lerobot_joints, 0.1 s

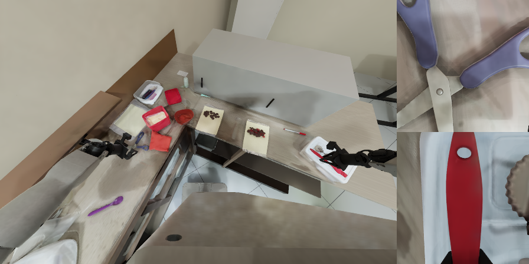R joints 4 -105 54 93 -60 -6 26, 306 -668 74, 21 16 -96, 62 -78 1, 14. L joints -43 65 14 -104 32 39 29, 370 510 39, 30 -20 -93, -53 -85 1, 87. Torso joints -135. Base. Camera 161 63 741, 43 1 -90, 1 -100 -1
{"right_j1.pos": 3.6, "right_j2.pos": -104.7, "right_j3.pos": 53.9, "right_j4.pos": 93.2, "right_j5.pos": -59.9, "right_j6.pos": -5.7, "right_j7.pos": 26.2, "right_grip.pos": 16, "left_j1.pos": -42.8, "left_j2.pos": 64.8, "left_j3.pos": 13.9, "left_j4.pos": -104.2, "left_j5.pos": 32.4, "left_j6.pos": 38.9, "left_j7.pos": 29.1, "left_grip.pos": 97, "t1.pos": -134.9, "forward.pos": 0.0, "left.pos": 0.0, "turn_left.pos": 0.0}

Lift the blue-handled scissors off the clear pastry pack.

{"right_j1.pos": 3.6, "right_j2.pos": -104.7, "right_j3.pos": 53.9, "right_j4.pos": 93.2, "right_j5.pos": -59.9, "right_j6.pos": -5.7, "right_j7.pos": 26.2, "right_grip.pos": 0, "left_j1.pos": -39.8, "left_j2.pos": 65.2, "left_j3.pos": 11.5, "left_j4.pos": -103.2, "left_j5.pos": 32.4, "left_j6.pos": 38.3, "left_j7.pos": 28.5, "left_grip.pos": 97, "t1.pos": -134.9, "forward.pos": -0.2, "left.pos": 0.1, "turn_left.pos": 0.0}
